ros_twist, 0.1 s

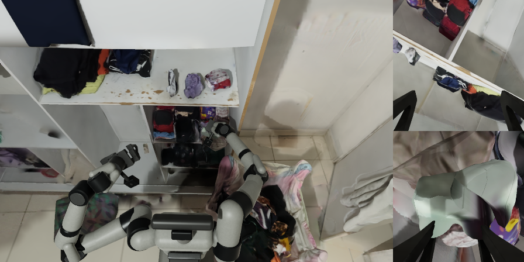R 626 -142 -275, 49 -2 -87, 40 89 20, 44. L 279 240 91, 80 -4 -60, -27 86 -43, 89. Camera -137 -41 920, 53 1 -85, 2 -100 0

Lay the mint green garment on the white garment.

right_twist: {linear: {x: -0.003, y: 0.004, z: -0.024}, angular: {x: 0.00, y: 0.00, z: 0.00}}
right_gripper: {position: 0.005}
left_twist: {linear: {x: 0.000, y: 0.000, z: 0.000}, angular: {x: 0.00, y: 0.00, z: 0.00}}
left_gripper: {position: 0.089}
